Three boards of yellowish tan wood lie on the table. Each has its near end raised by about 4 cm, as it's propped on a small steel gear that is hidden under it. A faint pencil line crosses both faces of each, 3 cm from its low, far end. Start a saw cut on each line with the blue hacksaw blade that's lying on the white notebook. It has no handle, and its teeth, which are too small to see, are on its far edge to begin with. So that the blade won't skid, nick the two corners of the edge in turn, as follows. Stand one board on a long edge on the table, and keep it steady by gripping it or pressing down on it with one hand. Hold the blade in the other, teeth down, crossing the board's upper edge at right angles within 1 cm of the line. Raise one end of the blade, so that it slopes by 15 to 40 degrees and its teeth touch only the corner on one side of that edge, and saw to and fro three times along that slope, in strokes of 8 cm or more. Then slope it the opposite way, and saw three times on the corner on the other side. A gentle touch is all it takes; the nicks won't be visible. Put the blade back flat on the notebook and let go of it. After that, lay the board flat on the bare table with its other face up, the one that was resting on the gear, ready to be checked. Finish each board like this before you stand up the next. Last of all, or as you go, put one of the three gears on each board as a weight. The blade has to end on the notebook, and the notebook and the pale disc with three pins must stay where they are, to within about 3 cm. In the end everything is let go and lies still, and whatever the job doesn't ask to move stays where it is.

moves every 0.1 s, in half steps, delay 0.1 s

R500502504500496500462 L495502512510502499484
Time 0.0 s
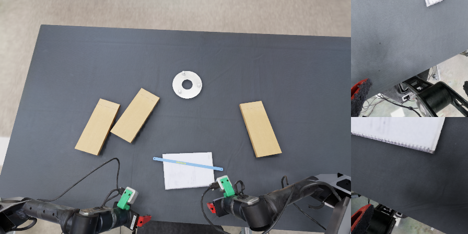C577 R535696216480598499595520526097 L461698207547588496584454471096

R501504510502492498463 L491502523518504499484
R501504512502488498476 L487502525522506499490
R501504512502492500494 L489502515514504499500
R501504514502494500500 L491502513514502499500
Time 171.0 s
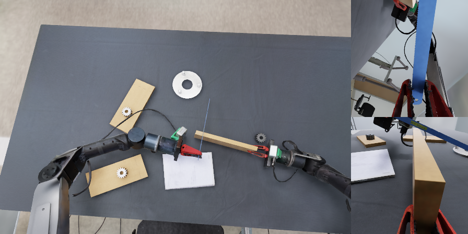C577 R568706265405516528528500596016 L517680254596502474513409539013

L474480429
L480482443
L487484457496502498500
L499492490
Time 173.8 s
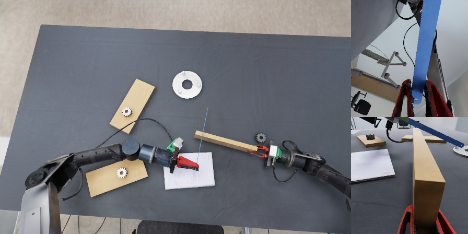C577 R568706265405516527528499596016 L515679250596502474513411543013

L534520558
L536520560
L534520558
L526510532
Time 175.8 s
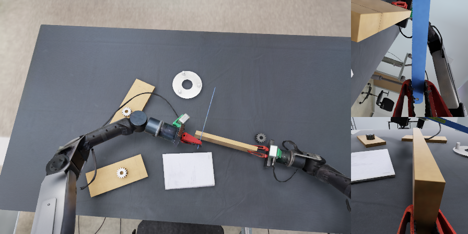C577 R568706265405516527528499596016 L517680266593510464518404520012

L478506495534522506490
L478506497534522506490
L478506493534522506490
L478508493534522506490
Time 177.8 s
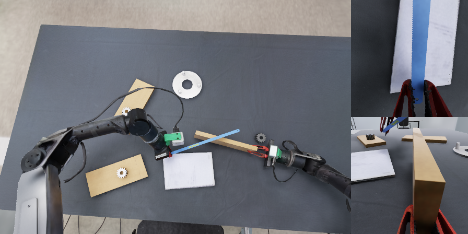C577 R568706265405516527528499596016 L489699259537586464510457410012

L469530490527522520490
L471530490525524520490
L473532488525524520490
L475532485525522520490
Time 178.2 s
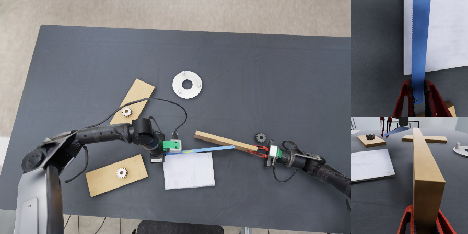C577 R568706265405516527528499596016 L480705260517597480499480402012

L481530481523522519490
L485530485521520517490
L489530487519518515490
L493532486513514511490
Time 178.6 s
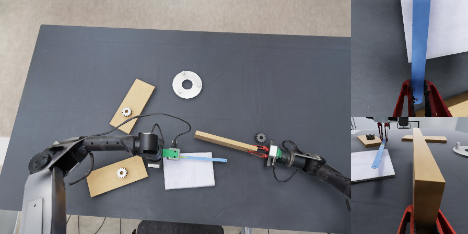C577 R568706265405516527528499596016 L476709259504600494489494401012

L497532484508512507490
L499534488506508504490
L501534488
L501524490498500502530
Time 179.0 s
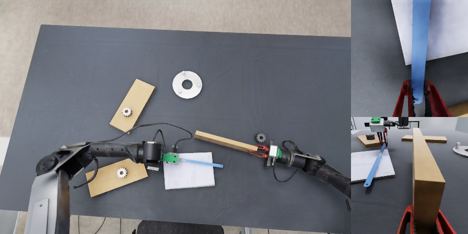C577 R568706265405516527528499596016 L475715258499600501483501401012

L502512492498500502530
L504504496500500502523
L504502496500500500505
L504502496
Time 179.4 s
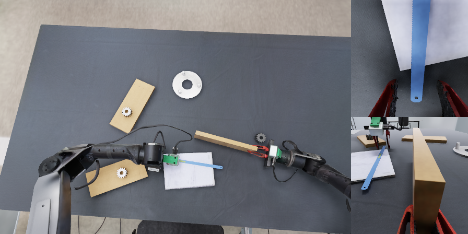C577 R568706265405516527528499596016 L475717257498600501483500401040

L502504498
hold
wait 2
L502458500
L500416500
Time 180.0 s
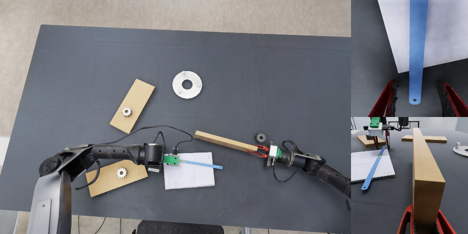C577 R568706265405516527528499596016 L475716256498600499483499401040

L498428508
L495462520506502502500
L493490510
L496496502
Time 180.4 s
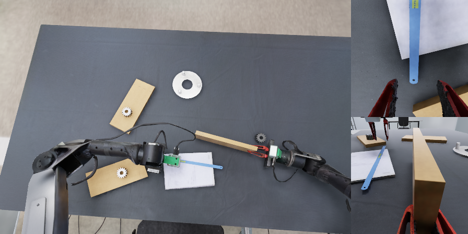C577 R568706265405516527528499596016 L476707256499600501481500402040

L496498502
L496498502
L496498502
L496498502
hold
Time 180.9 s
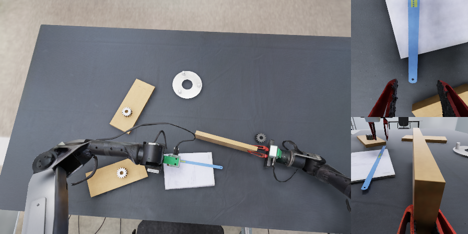C577 R568706265405516527528499596016 L476707256498600500482500402040

R500488498496502502490
R500476498492502504490
R504472496486506507490
R504468496483506509490
R502468494477508515490
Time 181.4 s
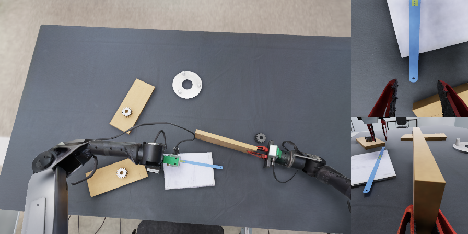C577 R567705264406518529531509595016 L476707257498600500482500402040

R504470492473510518490
R504474492469512520490
R504472492467514522490
R504472494467514522490
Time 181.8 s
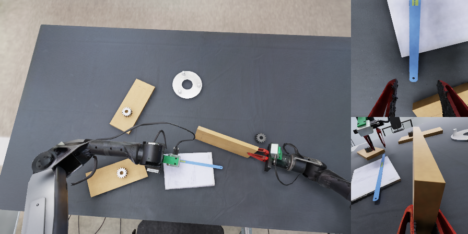C577 R568705262407517532536529589016 L476707257498600500482500402040

R502472494467512522490
R504472494467514522490
R502472494467514522490
R504470494467514522490
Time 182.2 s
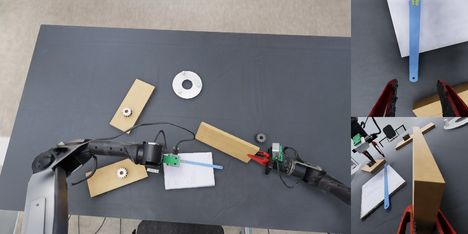C577 R568705259409516537540557572016 L476707257498600500482500402040

R504470496469514522490
R504472496469514522490
R504472496469514524490
R504472496469514522490
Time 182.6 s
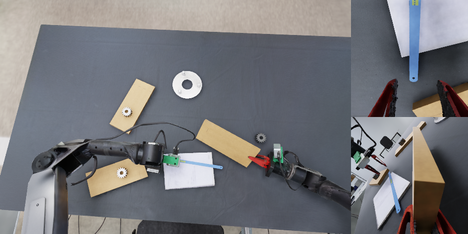C577 R568705257411516542538576552016 L476707257498600500482500402040

R504470496467514522490
R504472496467514522490
R504474496469514522490
R504474498469514522490
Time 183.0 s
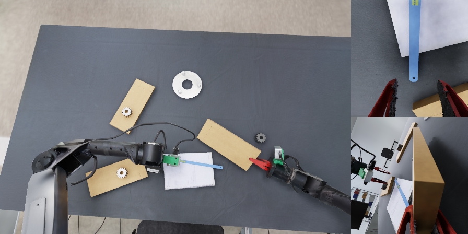C577 R568705254413518546533590528016 L476707257498600500482500402040

R504474498467514520490
R506474496469514520490
R506476496471516520490
R506482498473514518490
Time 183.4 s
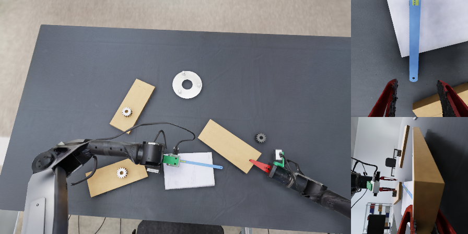C577 R568704252415519549524597503016 L476707257498600500482500402040

R506486500477512515490
R506494504483510511490
R506500504487508509490
R506498506492506506539
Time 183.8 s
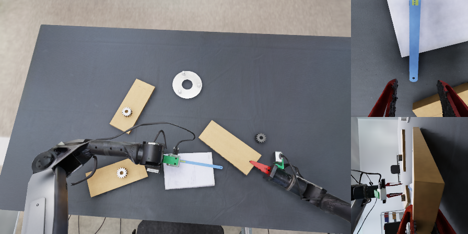C577 R568705251416520551516598488016 L476707257498600500482500402040

R506496506498504504539
R504486508502502506531
R501474512504502508511
R501474514502502508500
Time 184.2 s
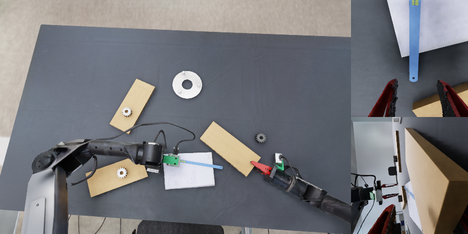C577 R569708250417523551519597486054 L476707257498600500482500402040

R499474514502502508500
R501480512504502504500
R500486508
R496494508492508493500
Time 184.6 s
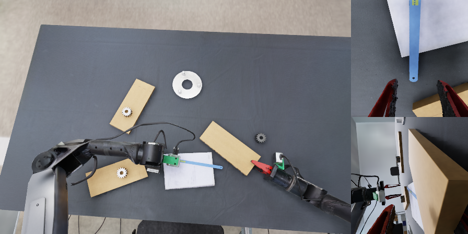C577 R569706251417521552516598486054 L476707257498600500482500402040

R498504508481516479500
R500504506476514473500
R500504502474510472500
R500506504474502470500
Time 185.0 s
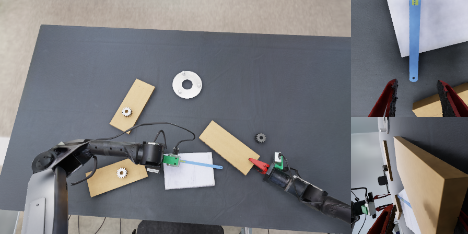C577 R568709252428543554531590469054 L476707257498600500482500402040

R498504502472496472500
R500502504476490473500
R500502502477486477500
R508498494481490489500
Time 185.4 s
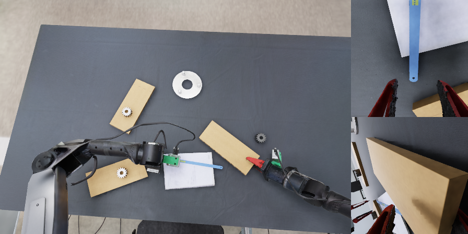C577 R569710252436566540550575456054 L476707257498600500482500402040

R513496489492496496500
R519500485496498496500
R517502487496498496500
R515500487
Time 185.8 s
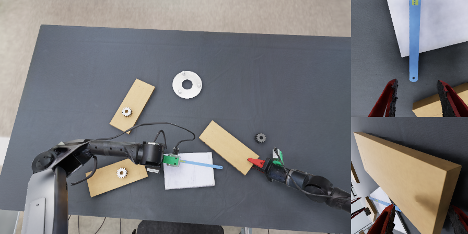C577 R570710250436568535552572455054 L476707257498600500482500402040

R515498487
R519498485
R517498483
R513498483
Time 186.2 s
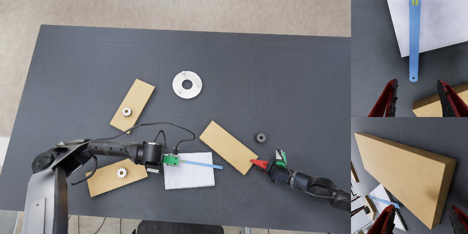C577 R573709249436568536553572455054 L476707257498600500482500402040

R511502485
R515484481
R519464477
R517472483
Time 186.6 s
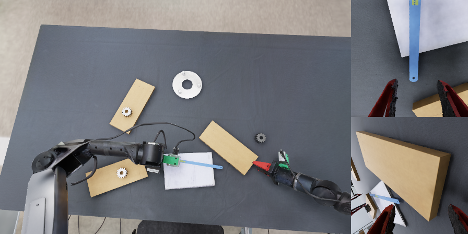C577 R574706247436568535552572455054 L476707257498600500482500402040

R512488493
R504500496
R498502494
R500502494
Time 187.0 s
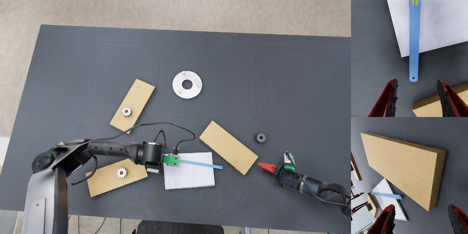C577 R577703246437569536552572454054 L476707257498600500482500402040

R500502494
R500502496
hold
hold
hold
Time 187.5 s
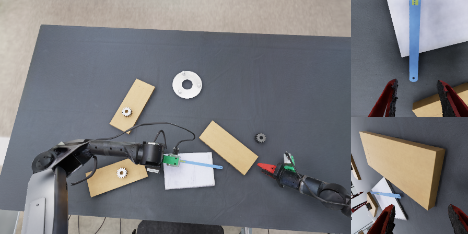C577 R577704245437569535553572454054 L476707257498600500482500402040

R501502510502490492516
R503502522503480484516
R500498528505484488509
R502498534507486486500
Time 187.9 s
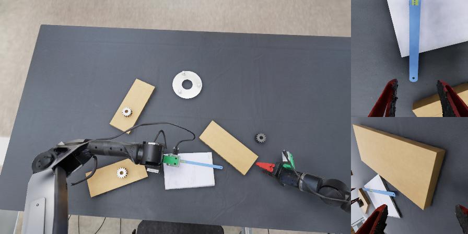C577 R577704246438573530560568459068 L476707257498600500482500402040

R506502532505484482500
R506498534505484484500
R504498534505484484500
R508500534507484480500
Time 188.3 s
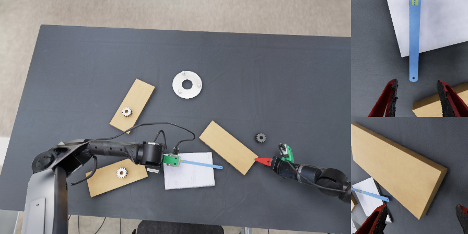C577 R578705251445580525573560469069 L476707257498600500482500402040

R504500534505486482500
R504498534505488482500
R506498536505486480500
R506498532505488480500
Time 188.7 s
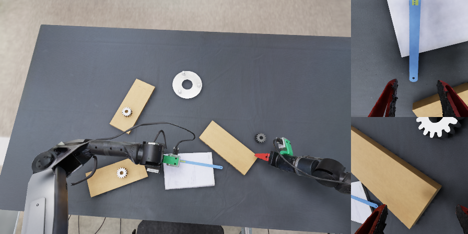C577 R580705256453586522583551477069 L476707257498600500482500402040

R504498534505488480500
R504500534505488478500
R502498534505490480500
R502498532505490482500
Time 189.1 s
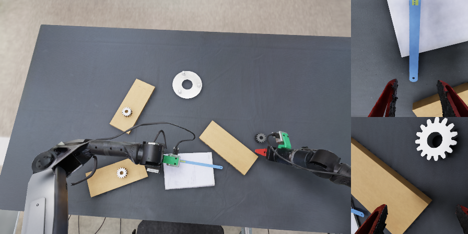C577 R582706261465592520591538485069 L476707257498600500482500402040

R504498530505492482500
R504498528505494482500
R501498524503494486500
R501498522503496488500
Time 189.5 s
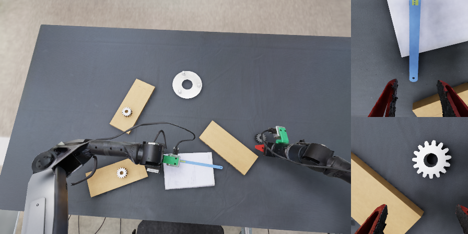C577 R583706265476595520596526491069 L476707257498600500482500402040

R503498522505496488500
R503498520503496488500
R501500518503498488500
R499500518503498490500
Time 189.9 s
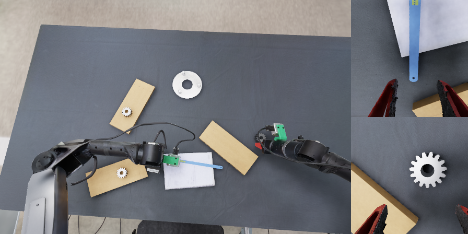C577 R584706268485596522598517494069 L476707257498600500482500402040

R499498516504498492500
R501498512502498494500
R501498512502500494500
R501498514504500494500
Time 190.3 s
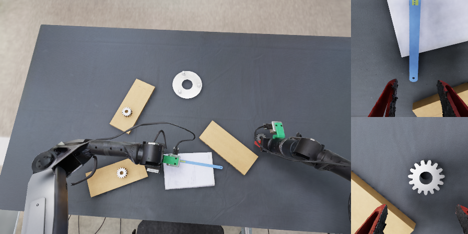C577 R585706270489597522599512496069 L476707257498600500482500402040

R501496514504498494500
R501496512502498494500
R501498512504500494500
R501498514504500494500
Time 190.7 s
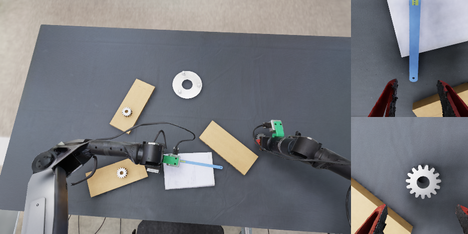C577 R585706271493597523600508497069 L476707257498600500482500402040

R501498512502500494500
R499498512502498494500
R501498514504500494500
R501498514504500494500
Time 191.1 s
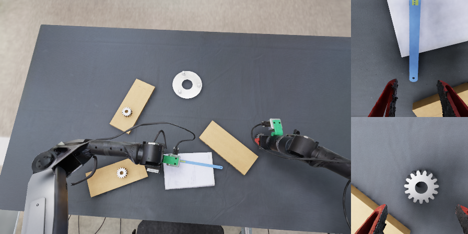C577 R585706273497597524600504498069 L476707257498600500482500402040

R501496514504500494500
R501498510
R500498508
R500498506
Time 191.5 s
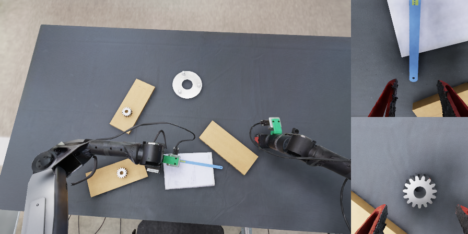C577 R586705274500597525600501498069 L476707257498600500482500402040

R500498504
R500498504
R500498504
R500498504
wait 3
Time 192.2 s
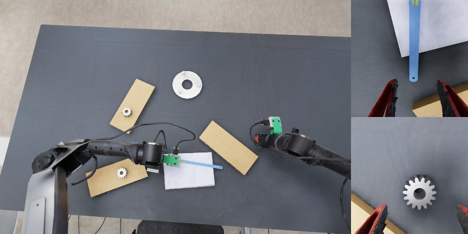C577 R586705275500597526600501498069 L476707257498600500482500402040

hold
R500512504
R500524506
R498532506
R498536502
R498536502
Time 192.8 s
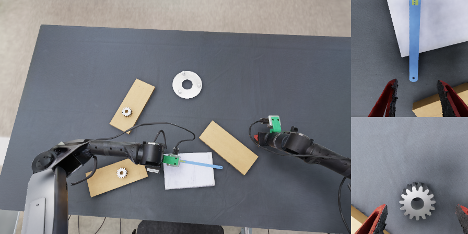C577 R586709277501596527600500496069 L476707257498600500482500402040

R498536500
R496530498
R496524498
R498522498
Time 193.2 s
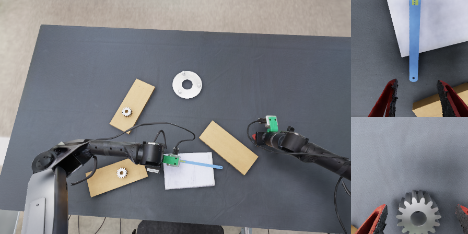C577 R586714278501596526600500496069 L476707257498600500482500402040

R498516498498498500460
R498510494498498500460
R498504496498498500460
R498504494498498500460
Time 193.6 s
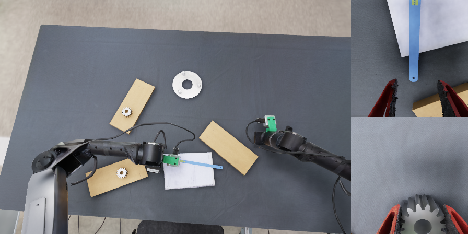C577 R586715279501596526600500497042 L476707257498600500482500402040

R500504494498498500460
R498504496498498500460
R490474493
R481442489
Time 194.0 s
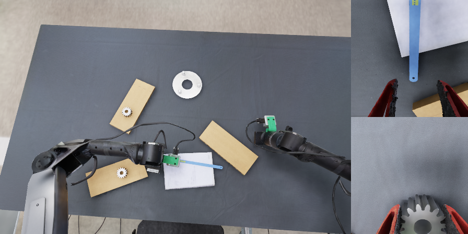C577 R586715278501597526600499498042 L476707257498600500482500402040

R463428484
R457426487
R463454484
R469474488
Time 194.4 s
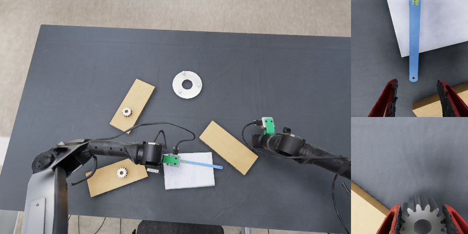C577 R578704273501597525600500498042 L476707257498600500482500402040

R475486489
R473486490
R469486490
R471488492
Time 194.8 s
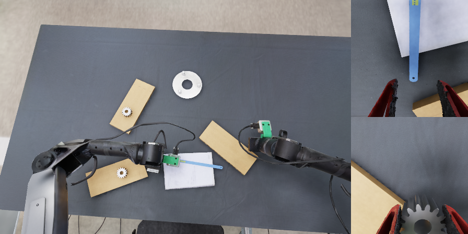C577 R574703270501597524600500497042 L476707257498600500482500402040

R473492492
R473496492
R471498488
R469502484
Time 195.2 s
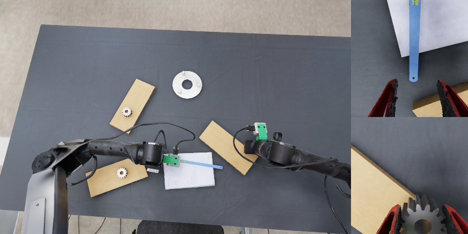C577 R570703268501597525600500497042 L476707257498600500482500402040

R469502484
R475500487
R475502489
R477506491
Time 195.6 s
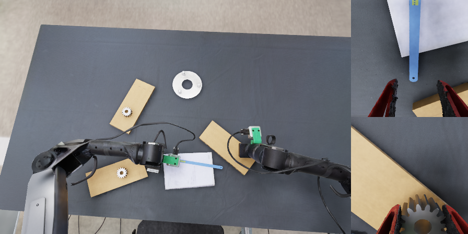C577 R565704265501597525600500497042 L476707257498600500482500402040

R477508489
R479506489
R481504491
R484504493
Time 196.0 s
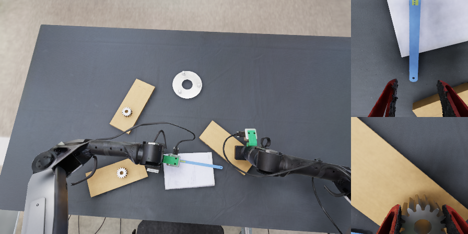C577 R562705263501597524600500497042 L476707257498600500482500402040

R488502497
R490504497
R492504496
R492506496
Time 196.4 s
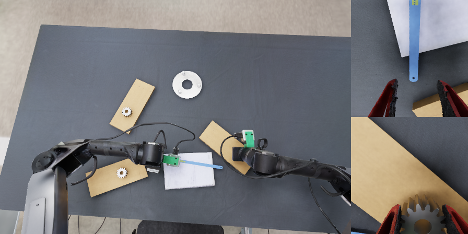C577 R561707262501597525600500498042 L476707257498600500482500402040

R492506496
R492504498
R492504498
R494504498
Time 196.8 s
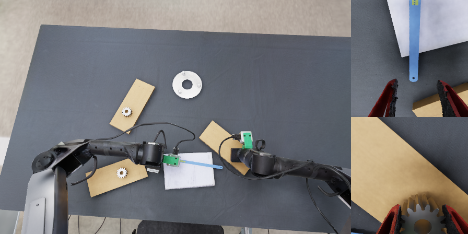C577 R559708261501597524600500498042 L476707257498600500482500402040

R494504498
hold
R496502502
R498504502
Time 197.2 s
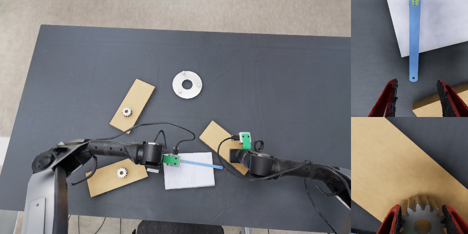C577 R558709261501597524600500498042 L476707257498600500482500402040

R498506502
R498504502
R498504502
R498506502
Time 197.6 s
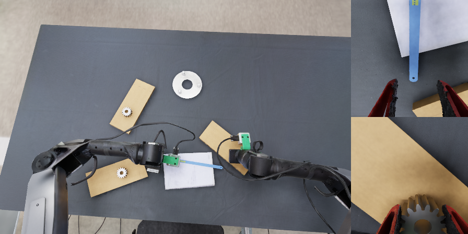C577 R558710260501597524600499498042 L476707257498600500482500402040

R498506502
R498502502
hold
R498498504
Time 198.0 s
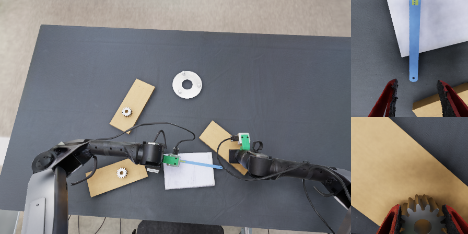C577 R558711261501597525600499498042 L476707257498600500482500402040

R498498504
hold
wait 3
R500500500502500500518
R500500500502500500518
